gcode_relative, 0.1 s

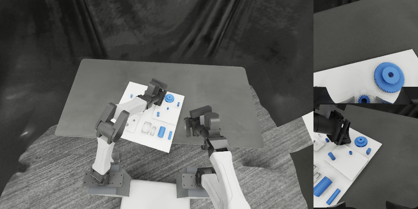R 246 -201 138, 72 26 -64, 34 -94 0, 74. L 470 -24 20, 65 -39 -65, -51 -86 1, 39. Camera -92 -14 961, 49 0 -87, 2 -100 1

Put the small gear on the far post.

T2 G91 G1 X0.0 Y0.0 Z0.0 A0.0 B0.0 C0.0 S38.8
